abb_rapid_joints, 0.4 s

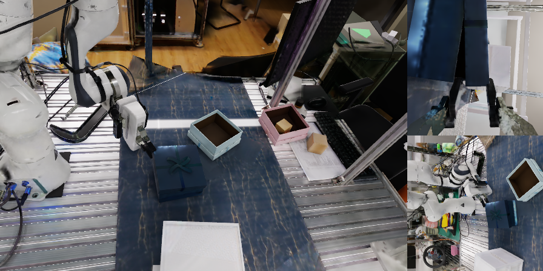R joints 42 21 2 -156 -77 96 129, 335 1 101, 50 -85 -15, 13 -10 99, 28. Camera 317 -508 773, 22 63 -74, 97 -17 15
MoveAbsJ [41.7,21.0,2.2,-156.1,-76.5,96.5,128.8], vmax, fine, tool0;
g_MoveTo 28.0;

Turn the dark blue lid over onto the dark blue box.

MoveAbsJ [41.7,20.5,2.7,-156.4,-75.6,97.0,129.5], vmax, fine, tool0;
g_MoveTo 43.0;
